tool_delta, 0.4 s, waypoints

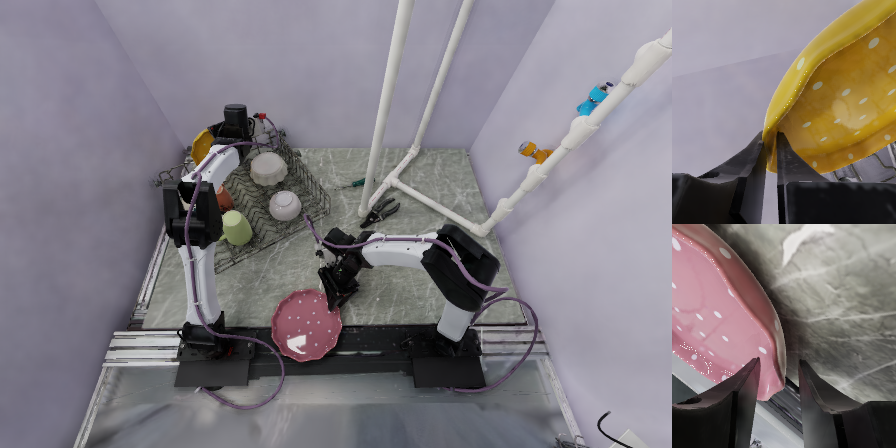R 11 829 232, -42 86 -28, 74 50 45, 29. L -382 641 739, -54 34 77, 19 94 -28, 8. Camera 855, 2 86 52, 100 -2 0

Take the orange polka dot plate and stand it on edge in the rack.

R502499502500502499499 L501517507499498499492
